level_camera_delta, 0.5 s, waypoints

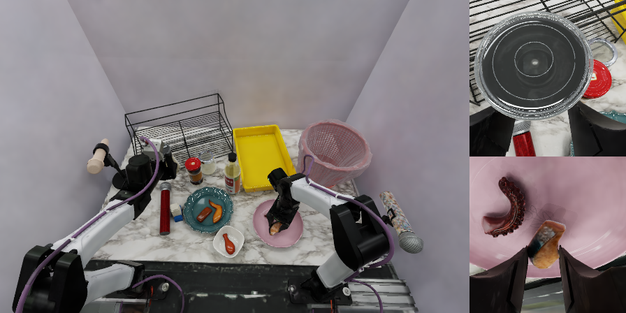R 161 810 313, 1 100 -2, 82 -2 -58, 37. L -261 659 499, 12 31 95, 99 -6 -10, 56. Camera 846, 0 78 63, 100 0 0

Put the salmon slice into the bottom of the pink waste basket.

R559385554525486488463 L482412568496498502459
